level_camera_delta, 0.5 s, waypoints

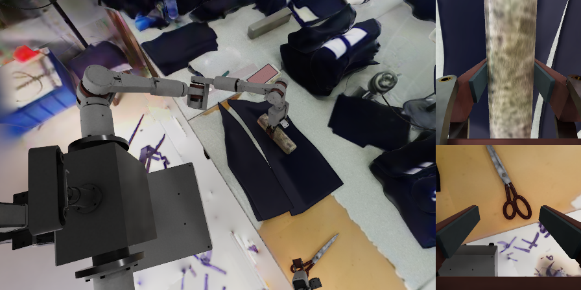R 323 967 -187, 37 93 10, 25 0 -97, 78. L 277 1016 400, 15 96 -23, -78 -2 -62, 51. Base. Camera 1093, 0 95 32, 100 0 0

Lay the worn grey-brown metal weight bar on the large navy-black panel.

R500500500500500500500 L539530473500509499458 B500500500
